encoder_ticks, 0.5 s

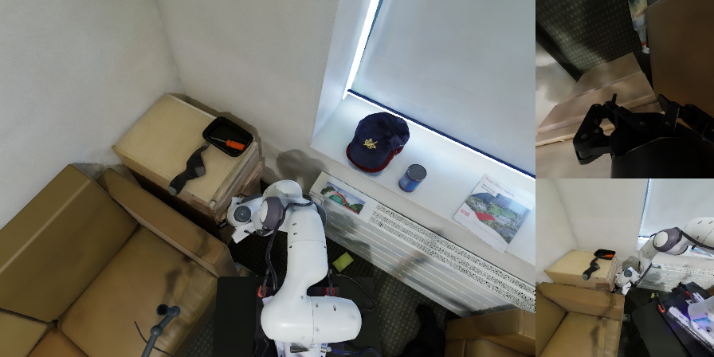R joints 0 91 21 -76 -122 175 80, 511 308 -245, 27 26 -93, -60 80 5, 89. Camera -82 108 1365, 46 1 -89, 1 -100 0
2053,3081,2289,1181,664,4035,2960,89

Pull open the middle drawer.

1920,3010,2299,1035,446,3975,3094,89
